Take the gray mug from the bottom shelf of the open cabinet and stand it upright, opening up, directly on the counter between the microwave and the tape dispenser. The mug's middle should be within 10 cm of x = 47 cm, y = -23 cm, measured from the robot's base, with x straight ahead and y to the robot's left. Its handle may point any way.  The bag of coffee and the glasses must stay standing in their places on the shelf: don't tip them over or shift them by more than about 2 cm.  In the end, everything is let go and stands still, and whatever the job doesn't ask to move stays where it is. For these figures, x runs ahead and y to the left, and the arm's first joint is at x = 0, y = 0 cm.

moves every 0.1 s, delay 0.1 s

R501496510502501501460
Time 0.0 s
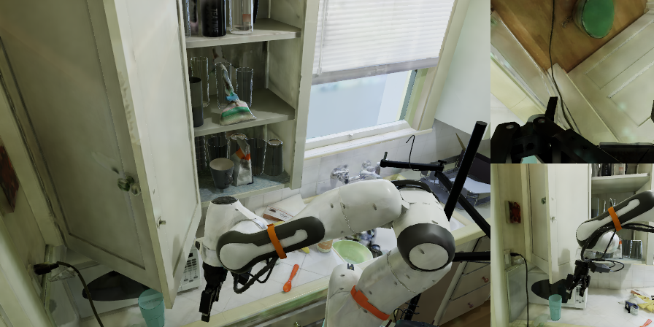C531 R476719405486595473480470407088e596622393

R502492519504503503460
R504486533507505505460
R506480543509506507468
R508479541509506507477
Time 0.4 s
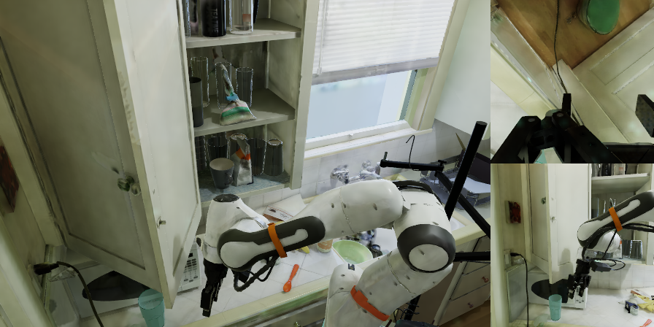C531 R475718410483596476478473406060e597622392

R509477541510506507487
R510478542510507507500
R510478545511507508500
R509484533508506506500
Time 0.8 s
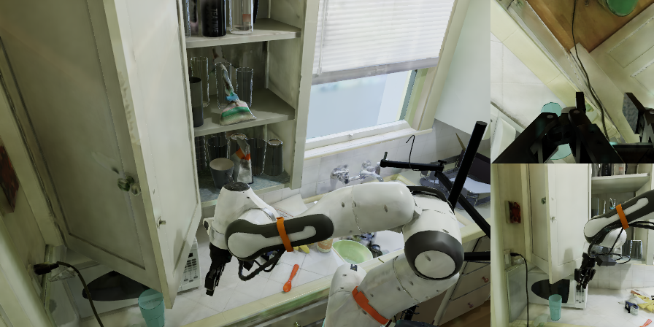C531 R476711423476596486474480406042e601624388

R510484534508506506500
R509483536509506506500
R510481543511507507500
R509485532508505505500
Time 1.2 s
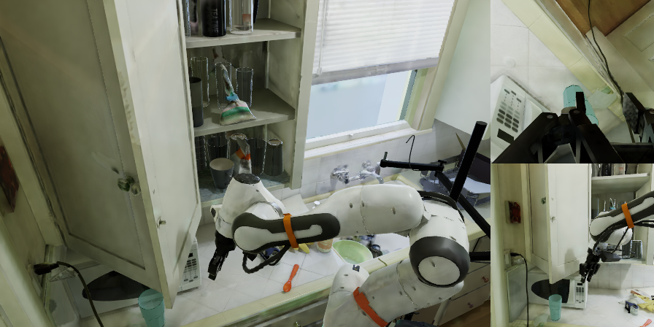C531 R478707433470595495469485406042e603625385

R509485533509506506500
R509483536509506506500
R509480543511507507500
R509485532508505505500
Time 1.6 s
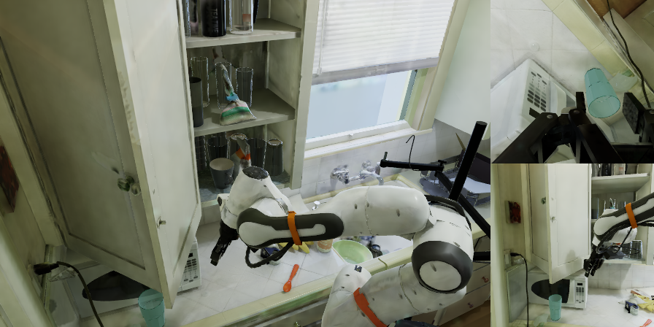C531 R479702444465594504464491407042e605626382

R509484533508505505500
R508482536509505506500
R508479543511506507500
R508483533509505505500
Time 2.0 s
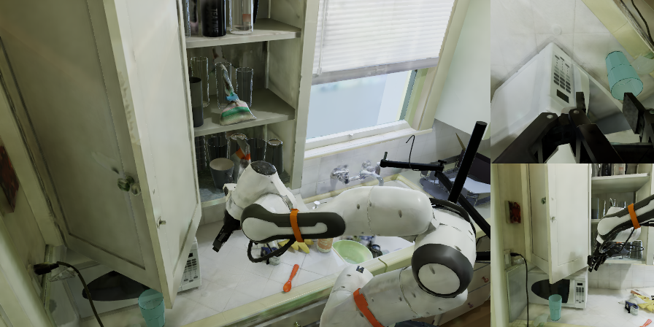C531 R480697454461591514459496409042e605627380

R508483533509505505500
R508480536509505505500
R508477542511506506500
R507482533508504505500
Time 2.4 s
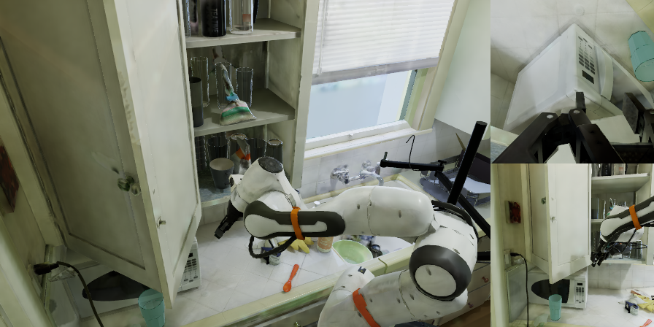C531 R481693465457587523454501411042e604627378

R506481534509504505500
R505479537509504505500
R505477544511506505500
R504483535508504503500
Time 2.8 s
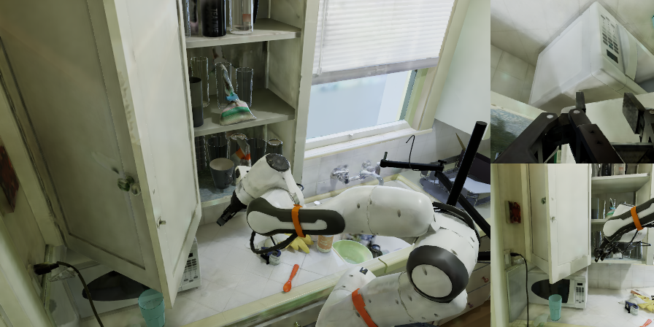C531 R482687474453582533449505414042e603627377

R503482537508505503500
R501480541509505504500
R501476547511506505500
R501483537508505503500
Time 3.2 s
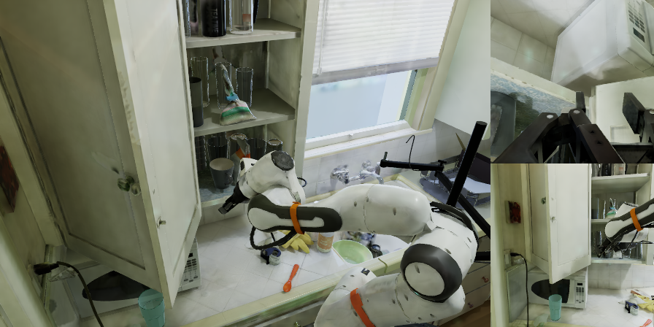C531 R483682484450576542444509418042e600626377

R500482538508505503500
R498479541509506504500
R498475546510507505500
R498482537507505503500
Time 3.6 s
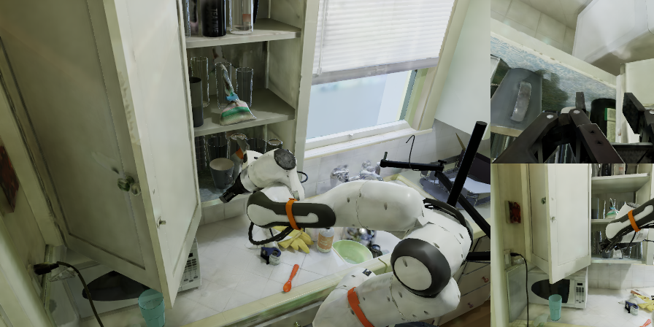C531 R483676494449569551439513422042e596624378

R496478541508507504500
R493472547510508506500
R491468549511509507500
R489470547510508506500
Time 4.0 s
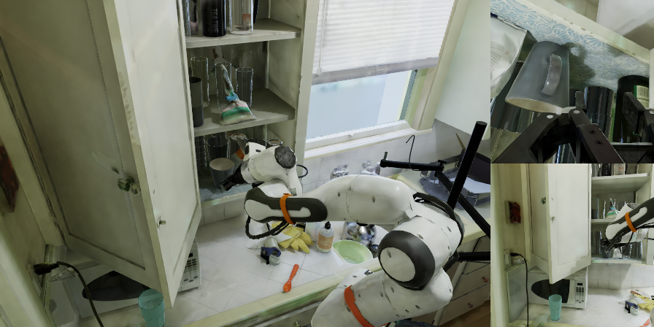C531 R483669505448561560434516427042e591622380

R487475538508507505500
R486479530506506504500
R489486520504504502500
R493491513502502501500
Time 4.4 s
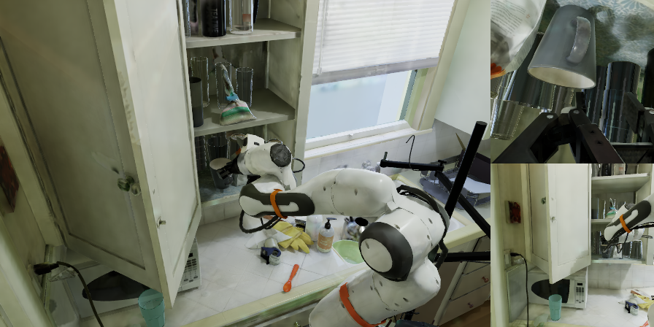C531 R480662515449553568428518432042e583620383

R496494508
R498495506
R499496505
R499496505
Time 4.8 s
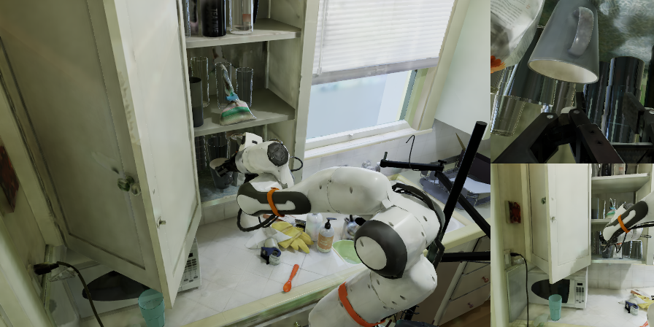C531 R479661516449553568428518433042e582619384

R499497505
R499498504
R499499503
hold
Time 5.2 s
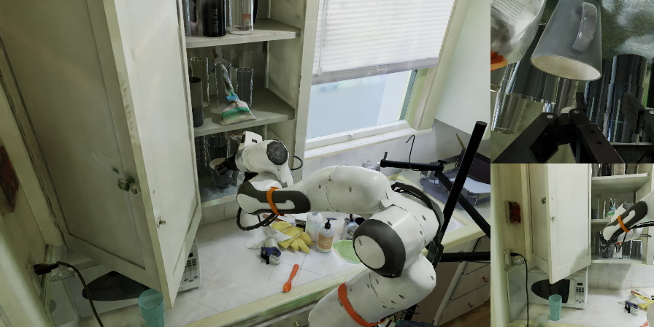C531 R479660517450552569428518434042e581619385

hold
hold
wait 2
R494505506501500501500
R488509513
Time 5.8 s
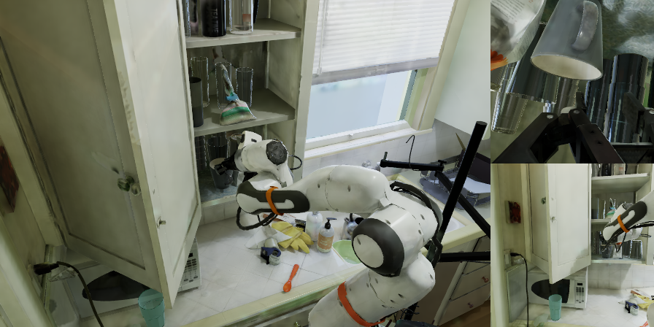C531 R479660518450552569427518434042e580619386

R480517522502500501500
R474523529
R474525530501500501500
R475524530
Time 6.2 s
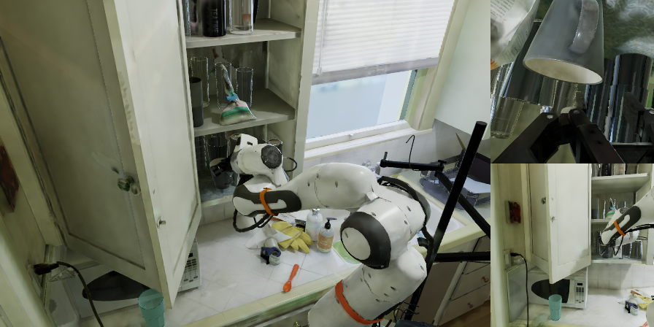C531 R474665522449550570427519434042e575618391

R479519525
R483514520
R488508514
R492504509
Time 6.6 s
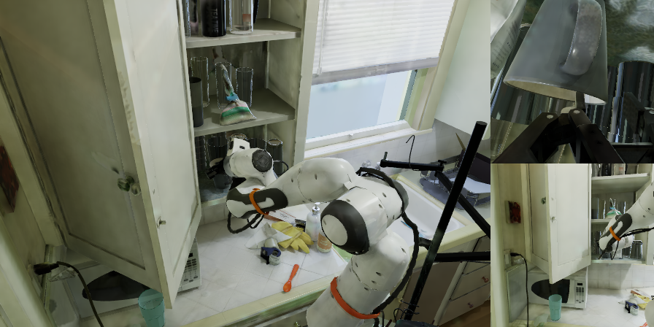C531 R468672529449550570427518434042e567618399

R496501505501500501460
R498499503501500501460
R499499501501500500462
R500499501500500500472
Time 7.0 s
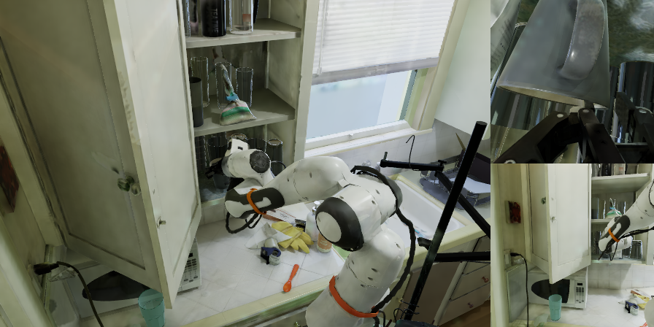C531 R467672531449549570427518434023e565618402

R500499500500500500482
R500499500500500500492
R500499500500500500493
R500499500500500500493
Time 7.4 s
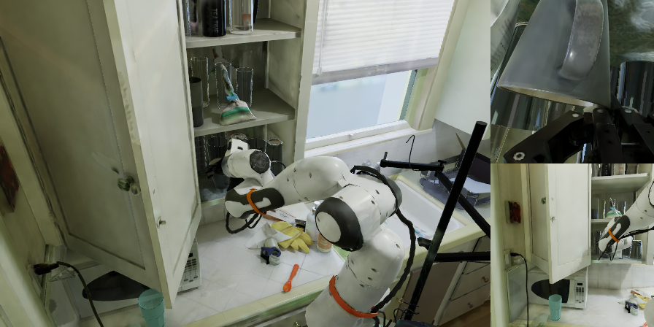C531 R467672531449549570427518434007e565618402

R500499500500500500493
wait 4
R500495500
R500491499
R501487495
R502483491
R504483488
R506484486
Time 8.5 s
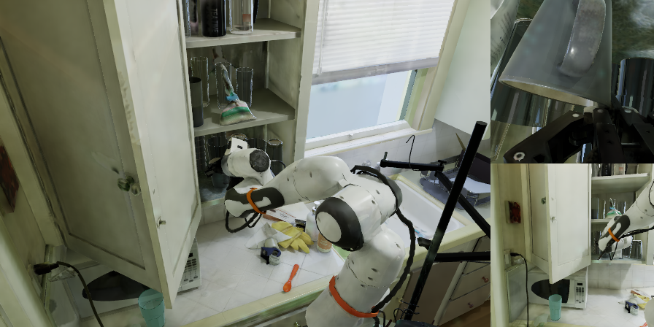C531 R466671531448549570427518434007e565618402

R507486485
R508488484
R508491485
R508493487
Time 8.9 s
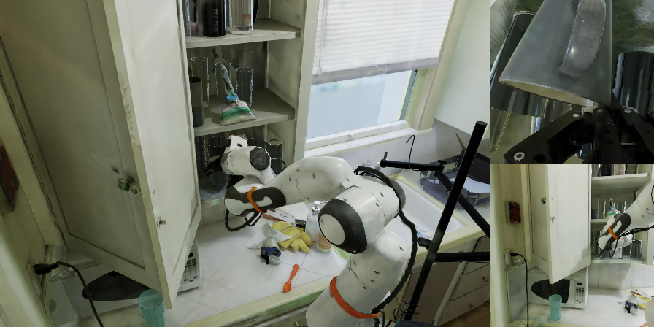C531 R466668529448548571427518434007e566618400

R508495488
R507496489
R507497489
R507497489
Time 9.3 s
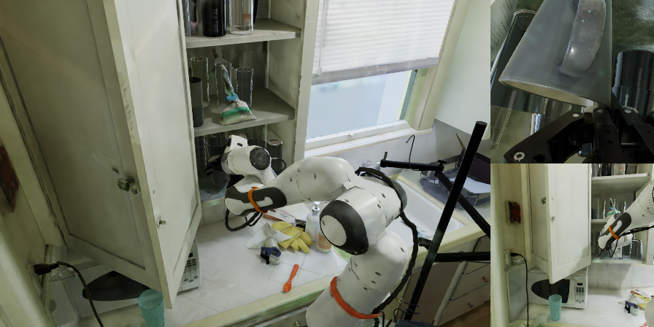C531 R467668529448548571427519434007e567618399

R507496490
R505497493
R503498496
hold
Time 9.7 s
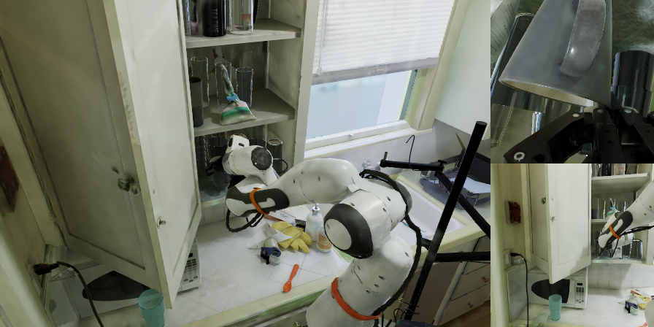C531 R468667526449549570427518434007e569618396

R500501501
R499502503
R498501503
R498500503
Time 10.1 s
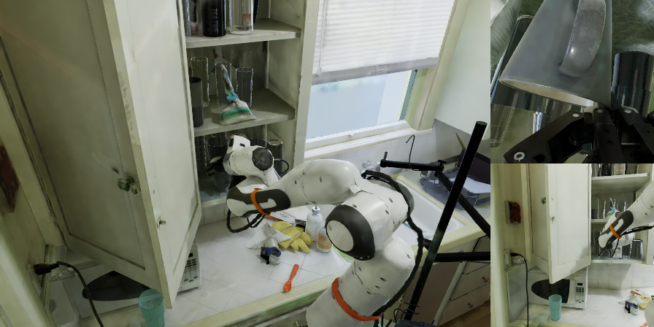C531 R469667526449549570427518434007e569618395

R498500503
R498500503
R498500503
R497500503
R497500502
R497500502
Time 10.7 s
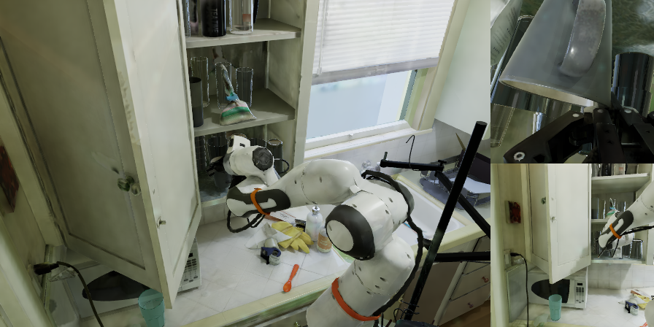C531 R469667526449549570427518434007e569618395

R498499502
R498498502
R498497502
R498498501
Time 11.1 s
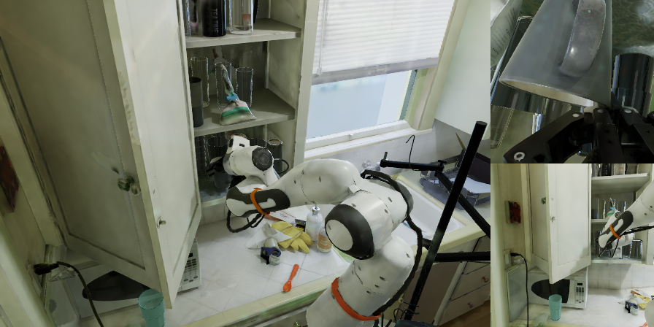C531 R469667526449550570427518434007e569618396

hold
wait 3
R504499490
R508499480
R514498467500502500494
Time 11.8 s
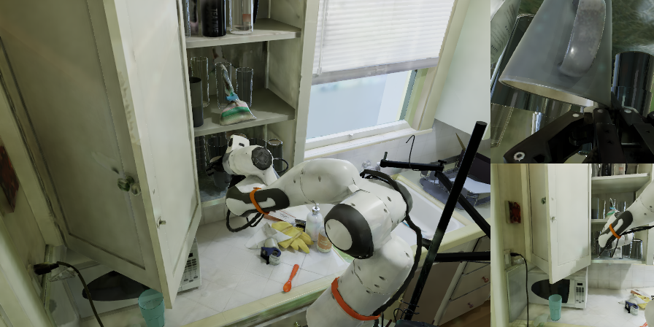C531 R468667526449549570427518434007e569618395

R521499455500504500494
R526499453500505500494
R532503450500507500494
R536507449499509500494
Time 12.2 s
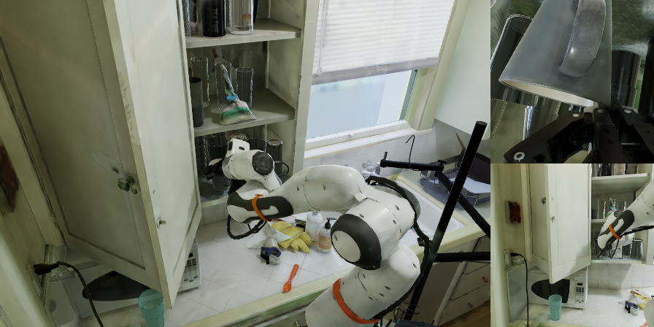C531 R468665517448548571427519434007e571618388

R539510448499510499494
R534510460498509499494
R535517463499511499494
R536524466499514499494
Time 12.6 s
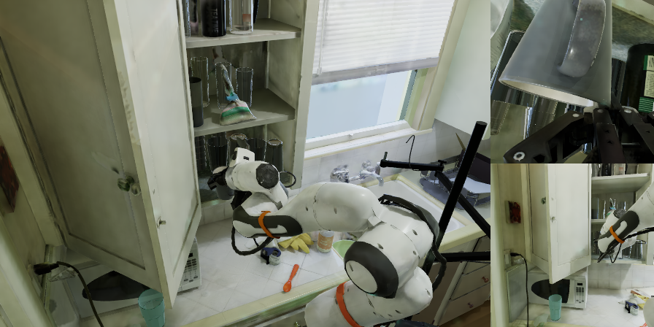C531 R473667505451548573425519437007e574622374

R537531465499516499494
R535540472499517499494
R534545479500517499494
R533549487501518499494
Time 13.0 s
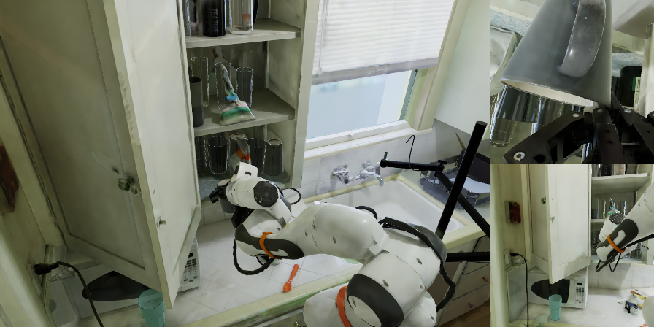C531 R477675496458550576419518444007e572627361

R529535494501515500494
R525534500502514501494
R522534504503513501494
R520541506503514501494
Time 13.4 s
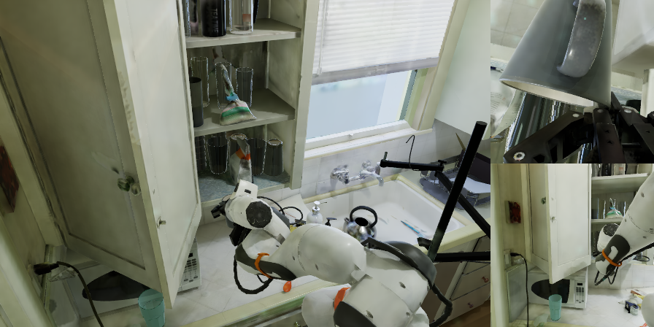C531 R481688493467551579414518452007e564631354

R520531506503512501494
R519532508503512501494
R518533510504512501494
R517539512504512500494
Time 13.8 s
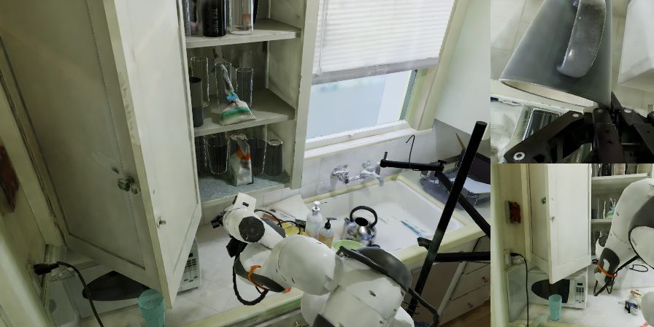C531 R481700493473552581410518459007e553635352

R518529511504511500494
R519530514504511500494
R517531516504511501494
R516537517504512501494
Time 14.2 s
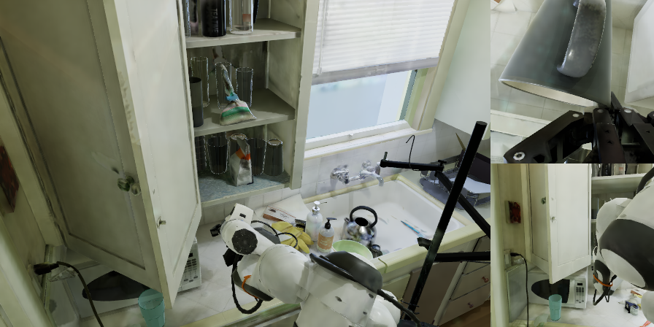C531 R482711495478552583408518465007e542638352

R515527516504510500493
R513527518505510500494
R511528520505510500494
R510535522505511500494
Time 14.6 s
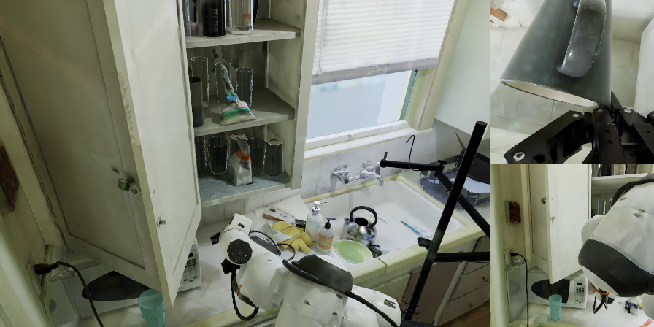C531 R482723497483553583406517470007e531643354

R511526520505509500494
R512527522506509500493
R511529523506509500494
R510536524505510500494
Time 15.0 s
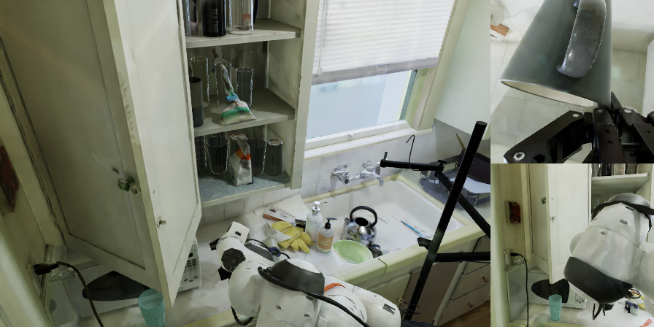C531 R482733499488553584405517475007e521650357

R511527522506508499493
R511528523506508499493
R511531523506507500493
R511535523506507500493
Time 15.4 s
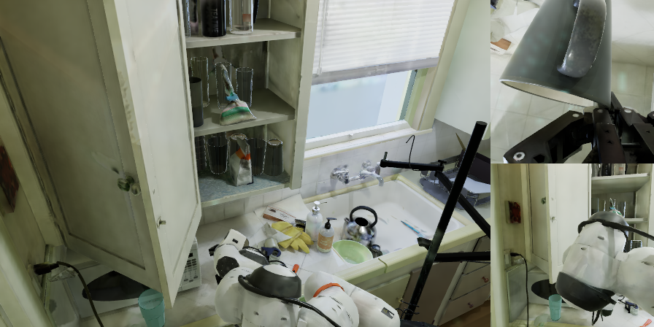C531 R481744502492553584404518480007e513657359

R512527521506506500493
R513524521506506499493
R512521519506505500493
R512520517505505500493
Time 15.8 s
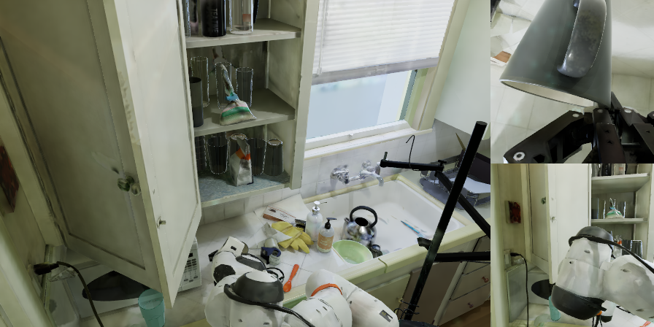C531 R481754504495553585403518483007e507665362

R512518517505504500493
R513513516505504500493
R513510516505504500493
R513509515505504501493
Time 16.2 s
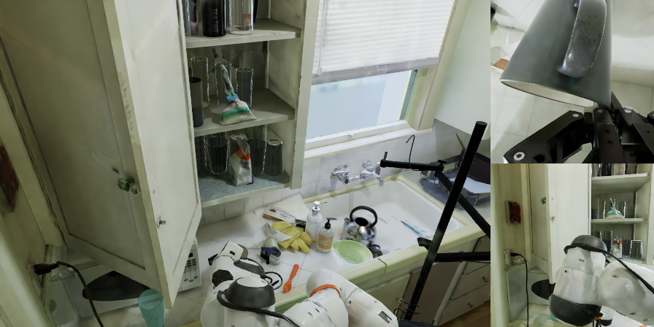C531 R480759505496552585403519484007e504671363

R513508514504504501493
R514509514504503501493
R514509514504503501493
R515508514504503500493
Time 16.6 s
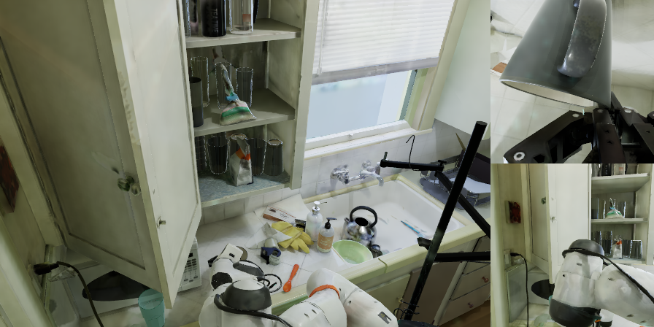C531 R480762505496552585403518484007e502673363

R515505513504504500493
R515505512504504500493
R516505511503504501493
R516505511503504501493
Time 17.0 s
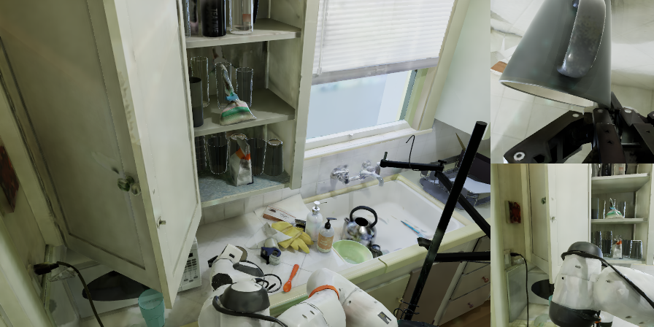C531 R479763506496551586403519484007e502675363

R516505511503504501493
R515505510503503500493
R511505507502502500493
R507504503
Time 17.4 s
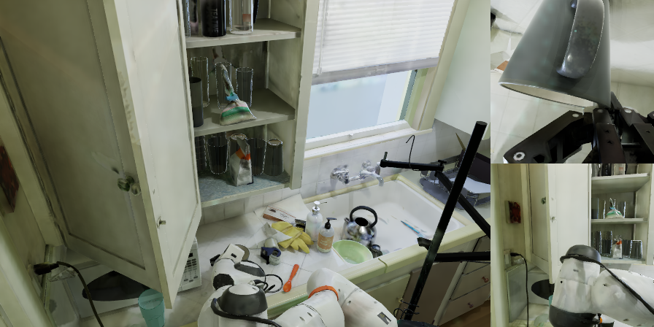C531 R482763508497549587403518486007e501677364

R504504500
R503504499
R502504498
R502504498
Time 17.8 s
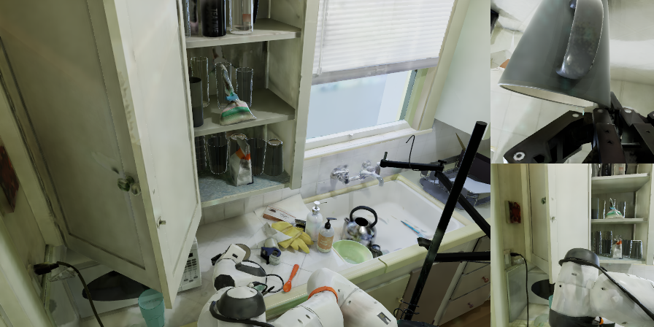C531 R483763509498548588403518487007e500679364

R502504498
R502504498499501500540
R502503498499501500540
R502502498499501500540
R500496499500500500540
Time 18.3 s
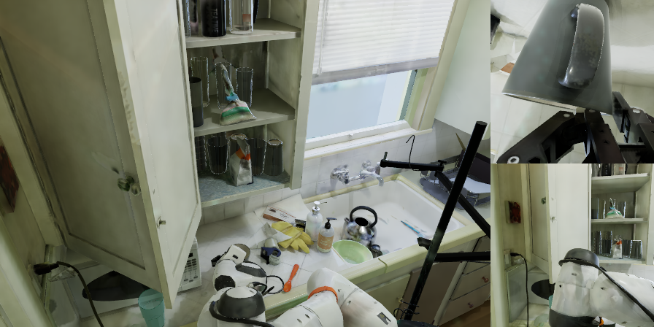C531 R484764509498549587402518488024e500680364

R499488494500500500540
R500482489500500500540
R501469478500500500540
R504458466500500499532
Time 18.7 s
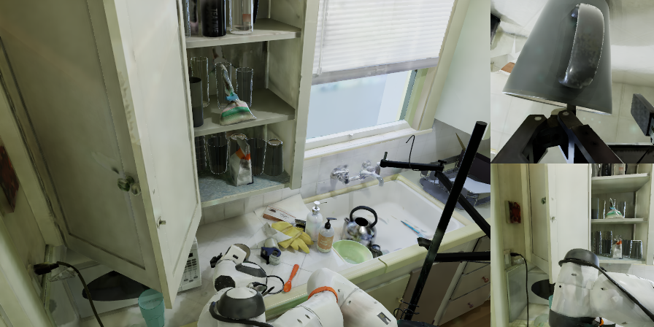C531 R483763509498548588402518487062e501679362

R507456456498501499522
R509460449497501499512
R512471453495501498500
R514481461495500498500
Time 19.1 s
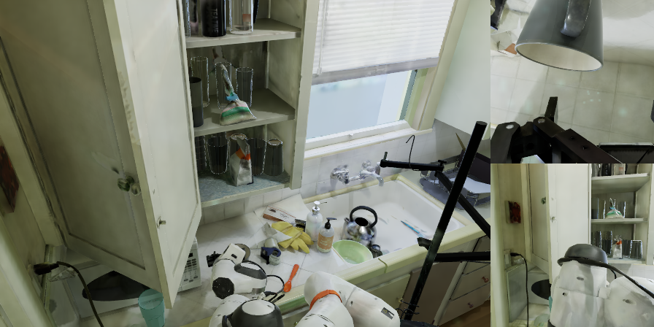C531 R482750499497545589402517488088e510675351

R514491475495501497500
R514497487495501497500
R512500494495501496500
R510500496495501497500
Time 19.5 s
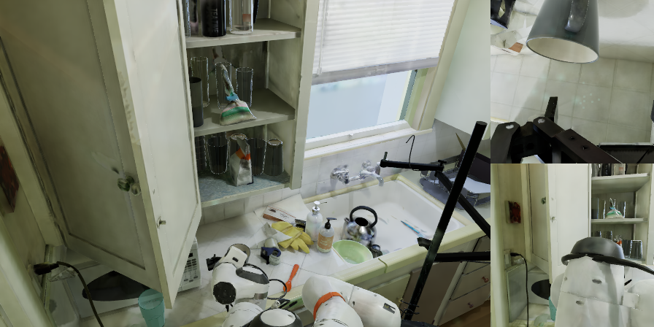C531 R483747492496545589402516488088e518671343

R508501496495501497500
R507502495495500497500
R506502495496500497500
R504502495497500498500
